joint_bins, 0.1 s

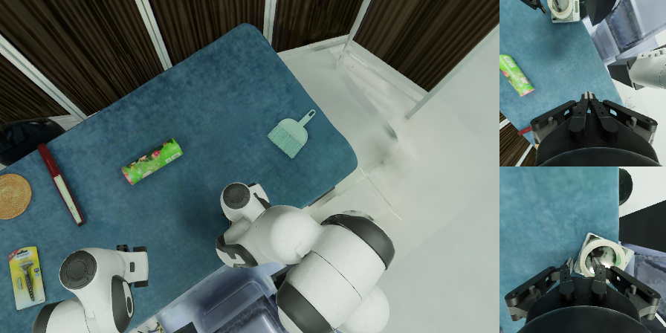R joints 10 -4 6 -171 3 167 58, 299 -171 45, -1 0 -100, -100 0 1, 42. L joints -8 -46 -10 -163 -8 118 57, 286 161 254, 0 0 -100, -92 39 0, 1. Camera 133 -114 1313, 23 -13 -97, -49 -87 0

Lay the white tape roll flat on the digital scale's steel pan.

129 111 128 127 130 112 126 126 128 128 128 128 128 128 128 0
